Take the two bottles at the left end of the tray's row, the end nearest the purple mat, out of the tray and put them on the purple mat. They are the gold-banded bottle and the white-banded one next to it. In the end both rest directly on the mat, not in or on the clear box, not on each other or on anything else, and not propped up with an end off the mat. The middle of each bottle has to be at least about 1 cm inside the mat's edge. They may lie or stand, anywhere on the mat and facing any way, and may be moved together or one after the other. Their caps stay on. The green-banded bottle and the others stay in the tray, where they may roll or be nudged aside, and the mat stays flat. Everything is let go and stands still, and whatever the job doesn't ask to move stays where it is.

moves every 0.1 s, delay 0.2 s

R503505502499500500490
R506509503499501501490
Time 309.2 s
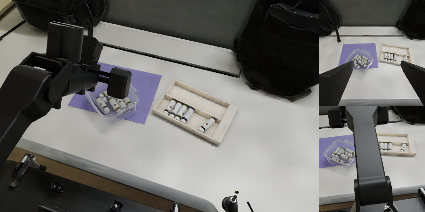C554 R465619365526564573594500466086

R512521508497502501488
R518529511496503502494
R524543515493503503485
R529548518492504504495
R531553519491505504494
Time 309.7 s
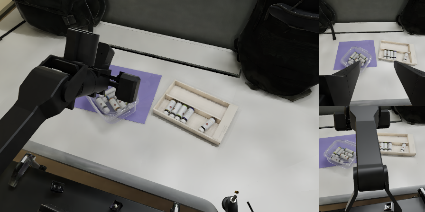C554 R469626367527567569593500464060

R531553519491505505506
R531553519491504504500
R531552519491504504500
R532552519492504503500
R532552520493504503500
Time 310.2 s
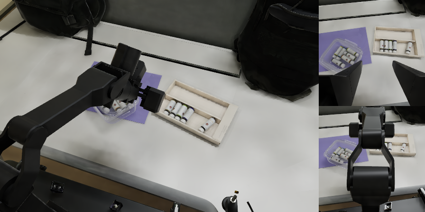C554 R484653376525579556590502456055

R531552520495503503500
R532550520496503502500
R528544516497502501500
R523536514
R515524510
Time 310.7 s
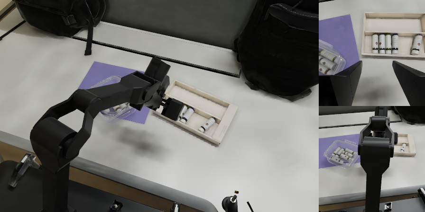C554 R500682385523587544587502450055

R510514507
R505505503
R502500502
hold
hold
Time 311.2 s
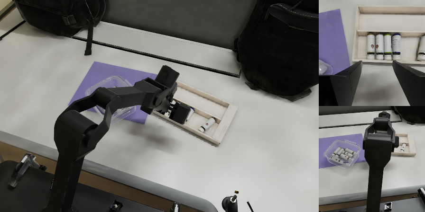C554 R506692388523587543587502450055

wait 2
R500504501
R500509502499501500500
R500519507
R501527511
R504526513
R506520513
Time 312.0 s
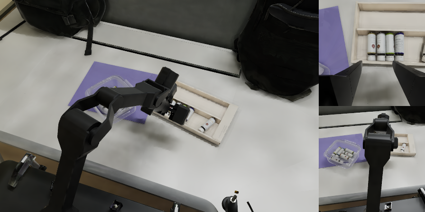C554 R506695390523587543587501450055

R508512514
R508507514
R507505513
R507505512
R504504511
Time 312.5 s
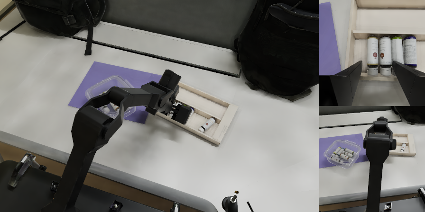C554 R509705396523587543587501450055

R500504510
R498504509
R496505508
R498506505
R499506503
